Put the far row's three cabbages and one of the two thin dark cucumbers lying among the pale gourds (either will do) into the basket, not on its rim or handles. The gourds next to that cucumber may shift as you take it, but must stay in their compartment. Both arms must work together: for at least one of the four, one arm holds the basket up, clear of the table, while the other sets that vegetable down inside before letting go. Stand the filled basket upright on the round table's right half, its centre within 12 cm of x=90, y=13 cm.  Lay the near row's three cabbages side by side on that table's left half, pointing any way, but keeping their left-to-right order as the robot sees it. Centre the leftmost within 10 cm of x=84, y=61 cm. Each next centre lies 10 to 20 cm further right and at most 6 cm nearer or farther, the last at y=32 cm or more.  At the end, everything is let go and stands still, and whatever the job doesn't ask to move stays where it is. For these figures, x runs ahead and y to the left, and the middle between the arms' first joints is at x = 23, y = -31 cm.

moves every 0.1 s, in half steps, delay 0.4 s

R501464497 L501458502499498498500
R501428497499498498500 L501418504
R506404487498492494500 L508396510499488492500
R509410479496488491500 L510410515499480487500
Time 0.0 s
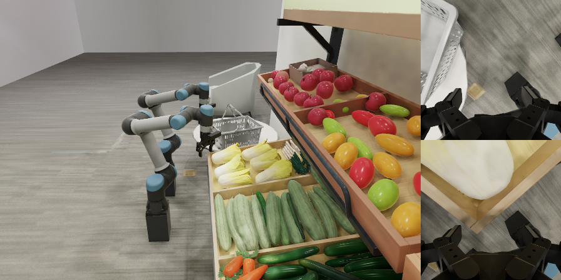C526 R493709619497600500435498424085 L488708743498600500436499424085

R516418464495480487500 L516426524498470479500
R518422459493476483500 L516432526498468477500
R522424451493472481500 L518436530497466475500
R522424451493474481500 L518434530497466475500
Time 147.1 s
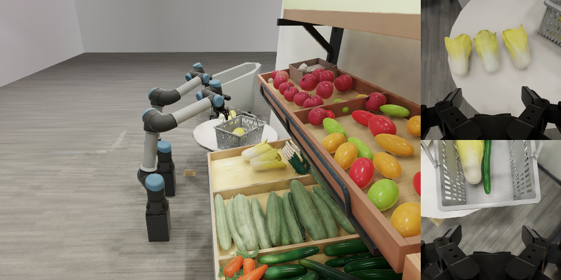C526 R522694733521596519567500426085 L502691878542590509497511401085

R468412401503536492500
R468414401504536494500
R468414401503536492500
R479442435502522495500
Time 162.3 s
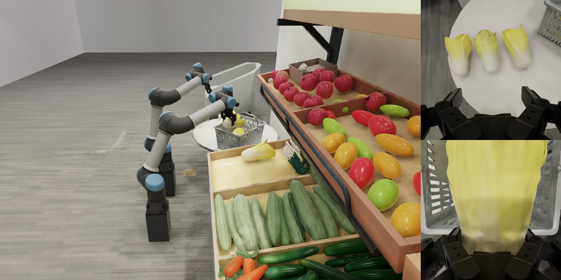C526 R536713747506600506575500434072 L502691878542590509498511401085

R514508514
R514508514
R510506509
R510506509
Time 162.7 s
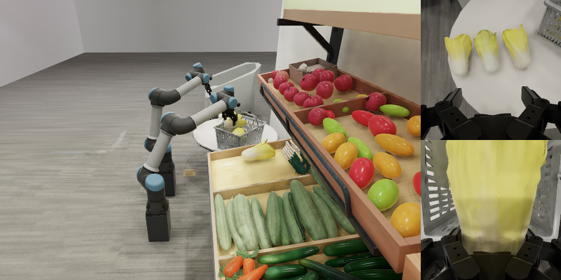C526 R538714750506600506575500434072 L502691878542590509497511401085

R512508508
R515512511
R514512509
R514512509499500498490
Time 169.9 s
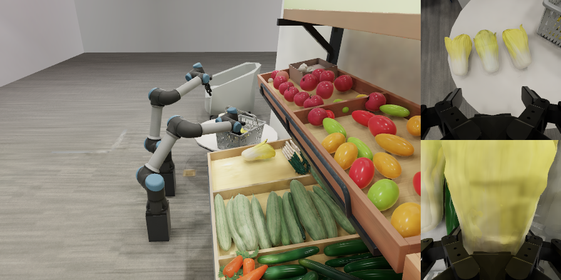C526 R559759758523597502574484434071 L502691878542590509497511401085

R496518500
R496516500
R495516498
R495518498
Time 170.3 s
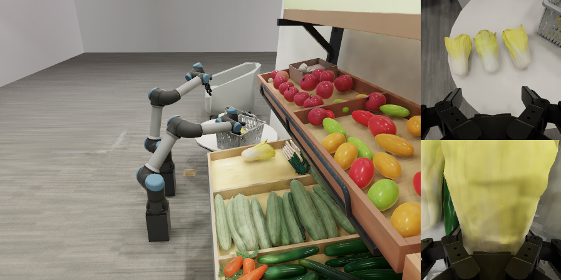C526 R559760758523597502574484434071 L502691878542590509498511401085

R495518498
R496516500
R496516500
R496516500
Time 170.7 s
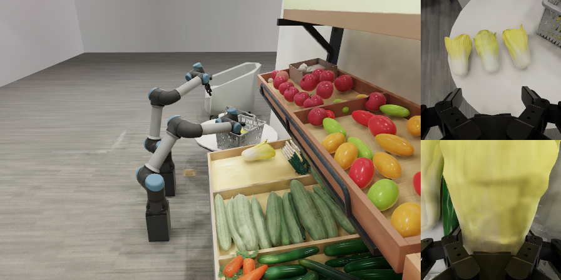C526 R559761758523597502573484434071 L502691878542590509498511401085

R497514497
R497514497
R497516497
R495514498
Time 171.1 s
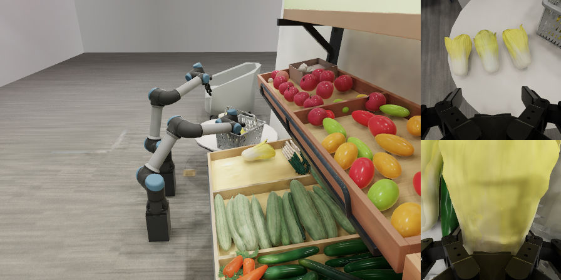C526 R559762758523597502574484434071 L502691878542590509498511401085

R500500500500500500490
hold
hold
R497506499
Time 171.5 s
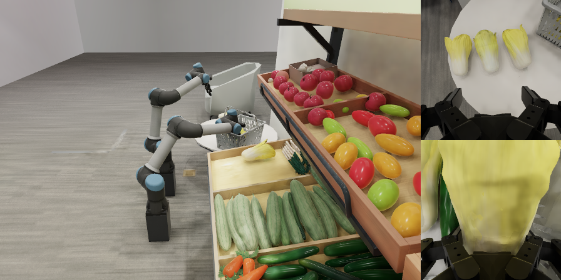C526 R559763758524597502573484434071 L502691878542590509498511401085

R497506499
R497504499
hold
hold
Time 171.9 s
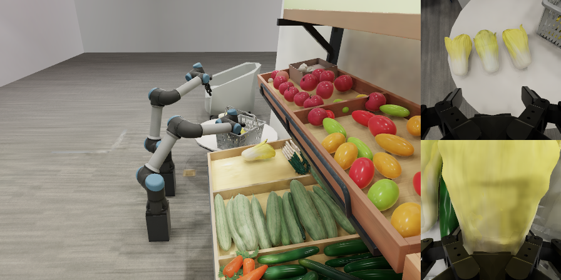C526 R559762758524597502573483434071 L502691878542590509498511401085

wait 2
R500500500500500500514
R500500500500500500513
R500500500500500500513
R500500500500500500508
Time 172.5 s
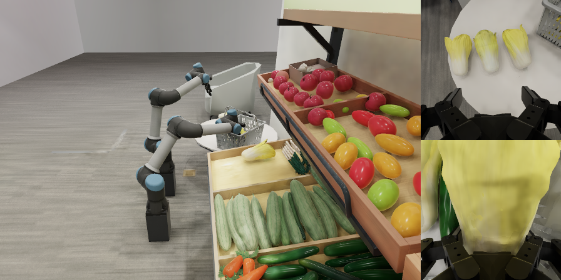C526 R559763758524597502573484434071 L502691878542590509498511401085

hold
hold
hold
hold
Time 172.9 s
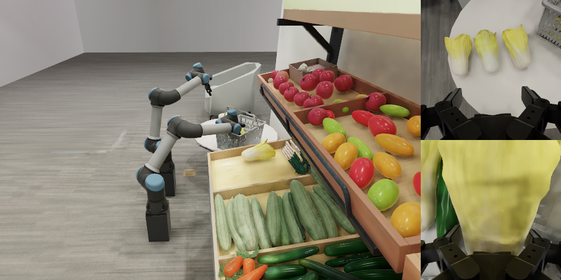C526 R559763758523597502573484434084 L502691878542590509498511401085

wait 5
R489456500
R480412499503500501500
R467376502512500504500
R463372504523500508500
R455374500527498509500
R452376493525498510500
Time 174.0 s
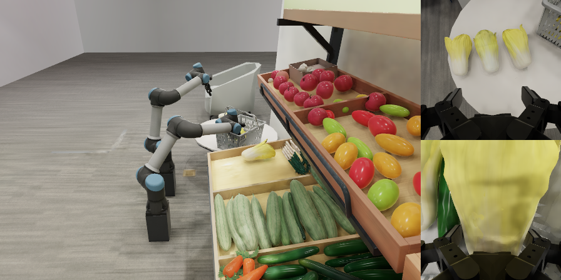C526 R558760758523597502574484434085 L502691878542590509498511401085

R445380481515500505500
R442384471507502502500
R439390459
R439394453504504499500
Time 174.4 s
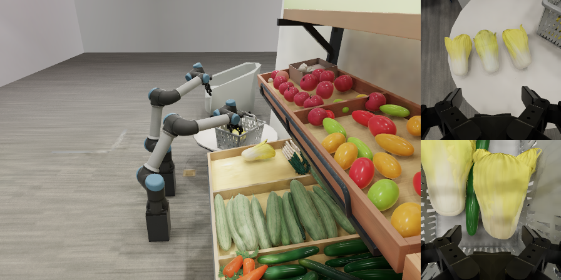C526 R551739758518597514575496434085 L502691878542590509498511401085

R436402441504506499500
R437408432503508497500
R436410424501508497500
R438412423501510497500
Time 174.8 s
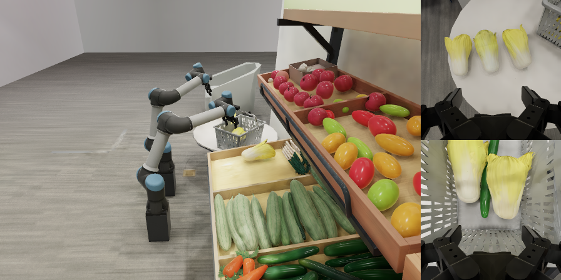C526 R540720753517597518574500433085 L502691878542590509498511401085

R442412422503512497500
R447414418502516495500
R453414413504520494500
R459416411502526495500
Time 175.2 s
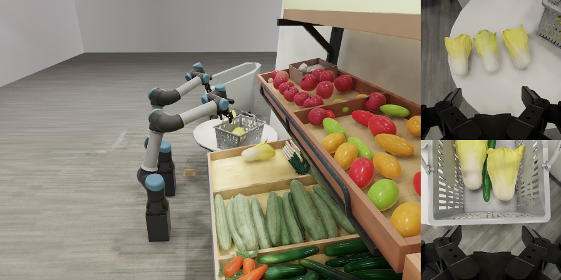C526 R529704742518596519572500430085 L502691878542590509498511401085

R466416406504530494500
R471416404504534494500
R472414401504534494500
R472416401504534494500
